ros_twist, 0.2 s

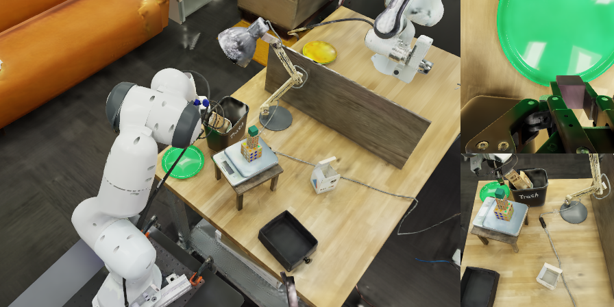R 520 248 94, 1 1 -100, -16 99 1, 25. Camera -133 -480 1295, 47 37 -80, 62 -78 0

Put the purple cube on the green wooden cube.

twist: {linear: {x: 0.001, y: -0.157, z: 0.211}, angular: {x: 0.02, y: 0.00, z: -0.65}}
gripper: {position: 0.000}
